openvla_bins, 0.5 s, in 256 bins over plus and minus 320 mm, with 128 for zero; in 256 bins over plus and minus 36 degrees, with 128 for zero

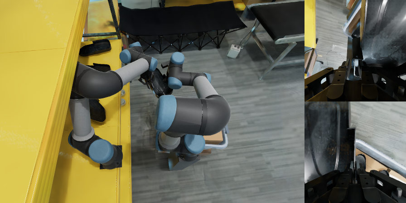R 124 -141 1100, -5 33 94, 90 -39 19, 3. L -11 -111 1081, 36 87 33, 88 -44 21, 17. Camera 1044, -2 -48 -88

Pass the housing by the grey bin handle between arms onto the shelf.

128 128 128 128 128 128 1 128 129 129 127 128 128 0
